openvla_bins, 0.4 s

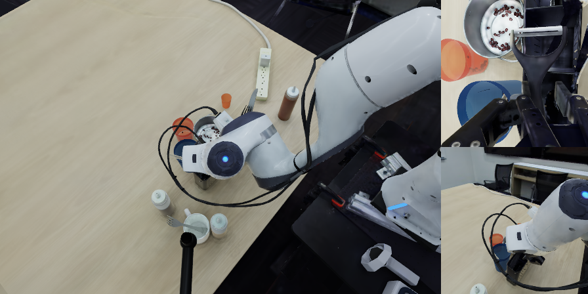R -25 34 878, -10 3 99, 70 71 5, 33. Camera 921, 0 -45 -89

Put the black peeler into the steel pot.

128 128 128 128 128 128 97
